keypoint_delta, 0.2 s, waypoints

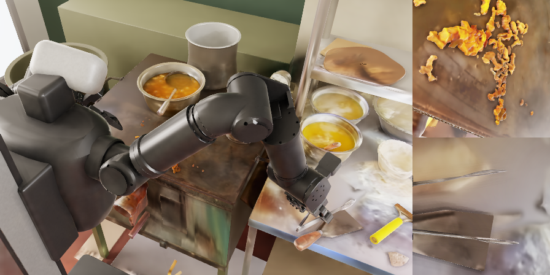R 359 944 691, 41 85 32, 66 -4 -75, 49. L -288 933 997, 70 71 3, 4 0 -100, 92. Camera 1006, 1 68 74, 100 -2 0

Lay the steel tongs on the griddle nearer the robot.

R437485560517501472467501544 L500500500500500505500500496
